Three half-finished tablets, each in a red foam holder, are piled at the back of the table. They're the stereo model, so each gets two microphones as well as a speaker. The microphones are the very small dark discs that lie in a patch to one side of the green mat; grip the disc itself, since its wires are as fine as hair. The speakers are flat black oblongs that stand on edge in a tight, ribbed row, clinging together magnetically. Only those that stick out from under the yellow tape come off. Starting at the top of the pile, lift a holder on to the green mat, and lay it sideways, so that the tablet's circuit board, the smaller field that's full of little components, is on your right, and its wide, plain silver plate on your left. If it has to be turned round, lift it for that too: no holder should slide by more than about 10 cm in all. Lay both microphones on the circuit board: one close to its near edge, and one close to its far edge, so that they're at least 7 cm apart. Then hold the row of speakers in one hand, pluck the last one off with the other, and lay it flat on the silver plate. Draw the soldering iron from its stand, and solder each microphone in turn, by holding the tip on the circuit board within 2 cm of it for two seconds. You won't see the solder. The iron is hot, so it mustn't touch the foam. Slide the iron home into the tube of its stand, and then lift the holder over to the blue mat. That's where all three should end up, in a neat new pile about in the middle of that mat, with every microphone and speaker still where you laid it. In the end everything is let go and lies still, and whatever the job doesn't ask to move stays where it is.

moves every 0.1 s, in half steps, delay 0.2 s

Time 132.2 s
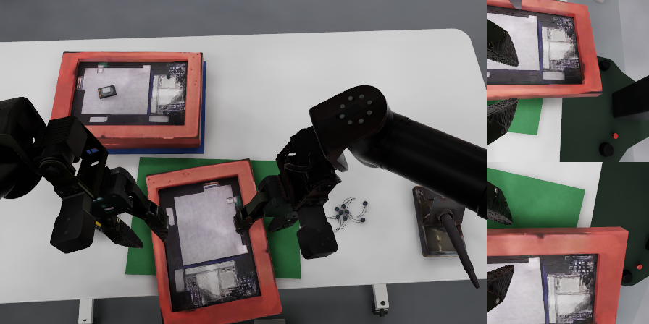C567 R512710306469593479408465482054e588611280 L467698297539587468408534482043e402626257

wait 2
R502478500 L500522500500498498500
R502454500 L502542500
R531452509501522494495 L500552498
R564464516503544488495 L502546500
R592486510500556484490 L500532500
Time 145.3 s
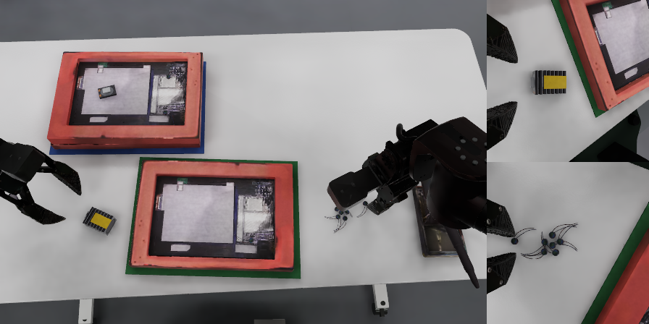C567 R569712324499600502452498588019e615614258 L425707315543589481460500408051e395627248

R502510490498500500485
R502510490498500498494
R502510490498500498494
R502508490498500500494
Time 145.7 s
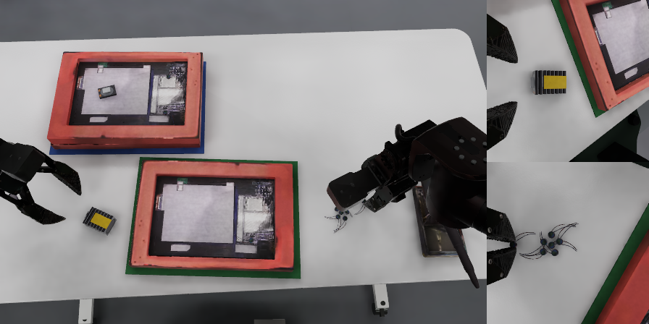C567 R569713324499600502452498588007e615614258 L425707315543589481460500408051e395627248

R502508490
R502508490
R502508490
R502508490
R502508490
R502508490
R502508490
R502508490
R496484491
R490460492
R437460498500498500494
R388468506
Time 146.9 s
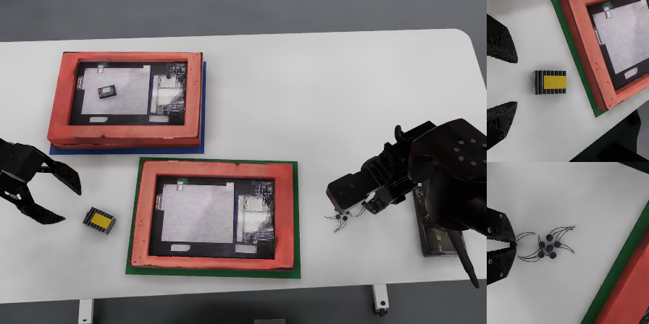C567 R568710322499600500452500588007e613614260 L425707315543589481460500408051e395627248

R348472503502494502494
R348474501500494500494
R349478499e409538549
R349480499502494502494e400536545
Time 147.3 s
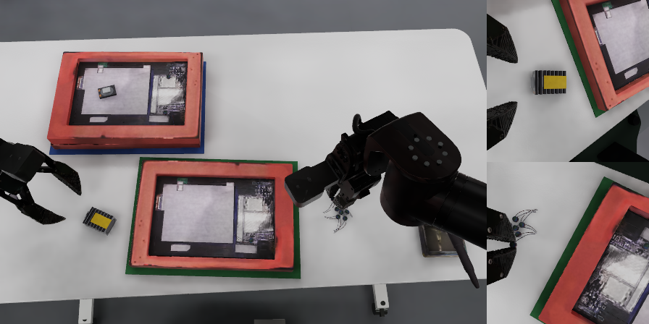C567 R544704323500600500452500588007e604617266 L425707315543589481460500408051e395627248

R359494499501496504494
R377504501
R422522501
R460534497
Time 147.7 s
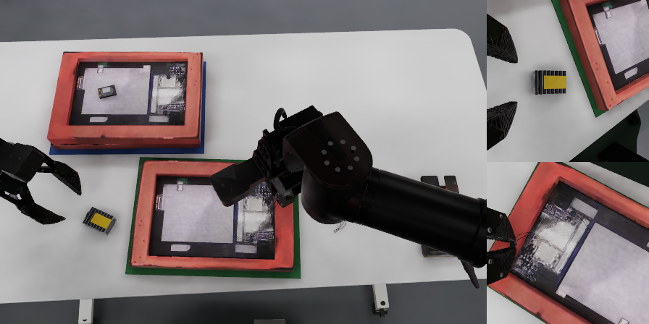C567 R517703323499600500450499587007e587623274 L425707315543589481460500408051e395627248

R490532500
R497522495
R500514498
R500512498
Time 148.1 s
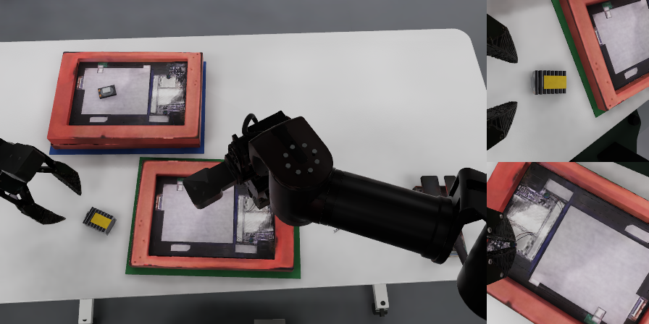C567 R512708323499600500450499586007e580625275 L425707315543589481460500408051e395627248

R500508498500498500516
R498506498500498500516
R500506498500500500513
R500504498500500498506
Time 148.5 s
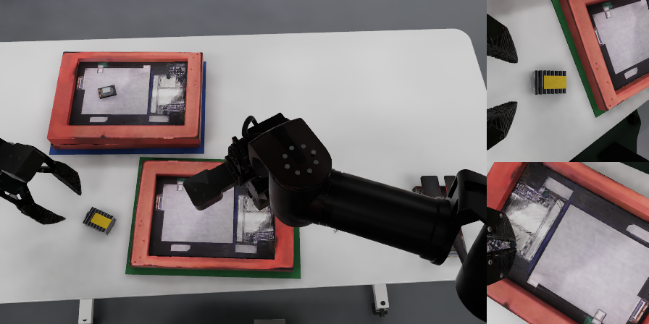C567 R512709323499600501449499586017e580626275 L425707315543589481460500408051e395627248

hold
hold
hold
hold
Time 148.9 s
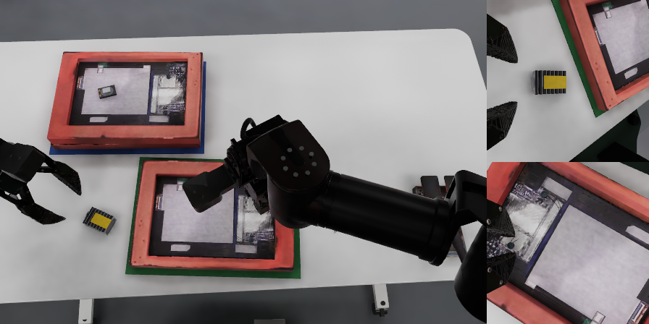C567 R512709322500600500449499586022e580626275 L425707315543589481460500408051e395627248

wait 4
R500478500
R498456500500500502500
R454458494500516518505
R414470489498532534505
R382482476496538544509
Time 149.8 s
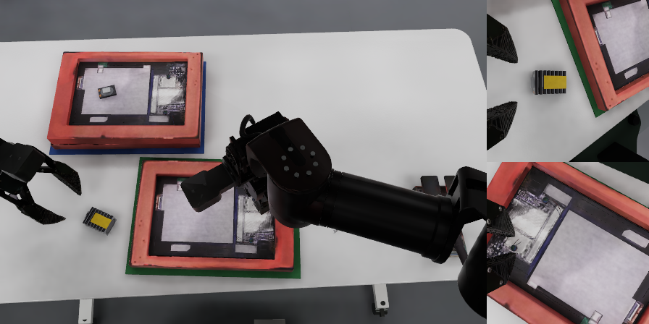C567 R508704321493600501456496590024e578628274 L425707315543589481460500408051e395627248

R375490472496540546507
R372492469495542548511
R374490468495542548508
R374490466495542548511
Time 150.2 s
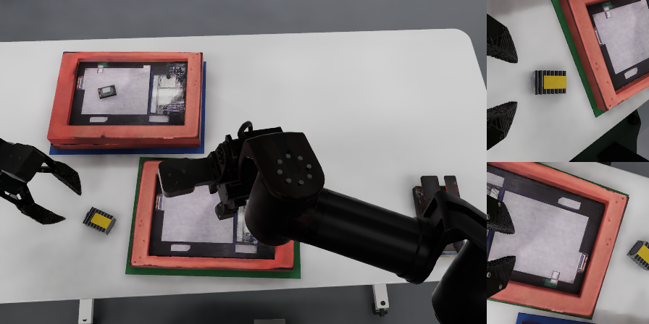C567 R487702318467594505482488598032e573637267 L425707315543589481460500408051e395627248

R376492466493542550508
R377500464491542549511
R382506467491544547507
R394512468493538541509
